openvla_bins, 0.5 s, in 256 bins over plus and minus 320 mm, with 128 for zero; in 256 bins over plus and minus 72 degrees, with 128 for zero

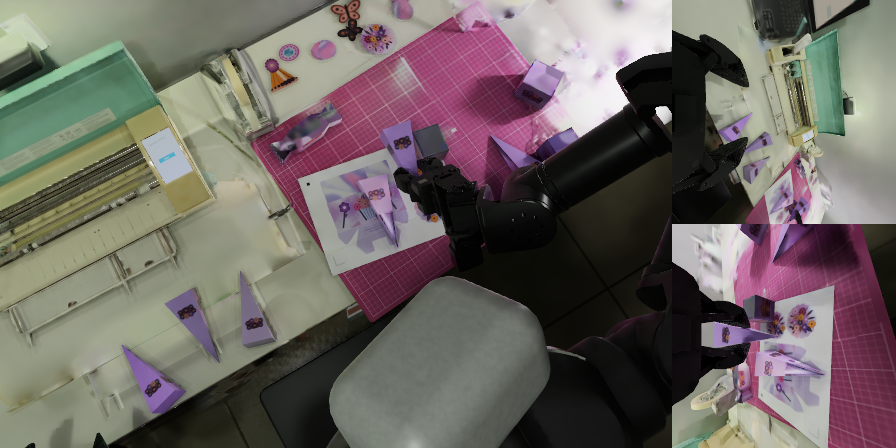R 142 -108 1097, -23 -36 91, -92 38 -8, 29. L -399 313 854, -12 -64 76, 99 -14 4, 92. Camera 1140, 0 -21 -98

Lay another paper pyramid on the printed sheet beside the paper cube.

128 130 139 128 128 128 71 128 128 128 128 128 128 255
